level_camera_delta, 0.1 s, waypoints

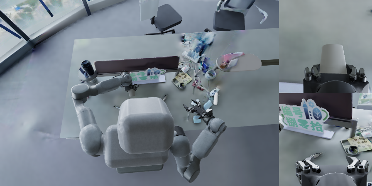R 403 1076 355, -37 58 73, 89 1 45, 89. L -85 1208 514, 11 99 5, -99 12 -8, 68. Camera 1292, -1 93 38, 100 1 0

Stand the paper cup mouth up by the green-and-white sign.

L502498494514510496486
